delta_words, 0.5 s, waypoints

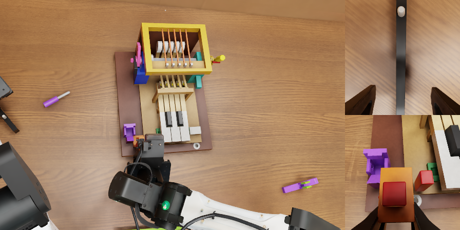R 105 784 129, -7 72 70, 100 1 8, 26. L -283 798 258, -16 97 20, 74 -1 67, 58. Camera 860, 22 93 28, 97 -23 0

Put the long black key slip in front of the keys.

R left 5 ccw 1 close 26 L right 0 open 1
